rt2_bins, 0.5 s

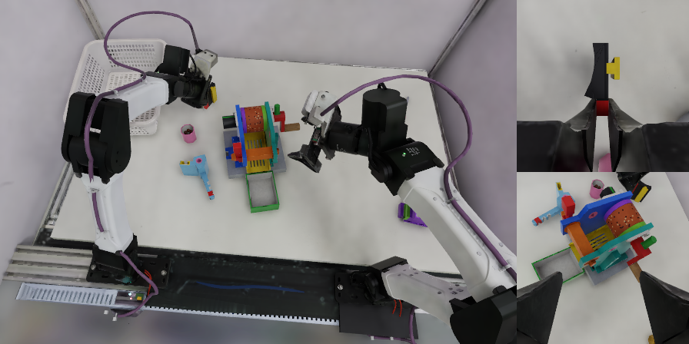R 273 -83 253, 37 85 -37, 92 -29 25, 85. L 513 191 63, 63 -32 -71, -45 -89 0, 10. Camera -122 -14 829, 46 2 -89, 7 -100 1

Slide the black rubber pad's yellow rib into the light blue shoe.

0 128 128 128 128 128 128 1 128 128 128 128 128 128 255
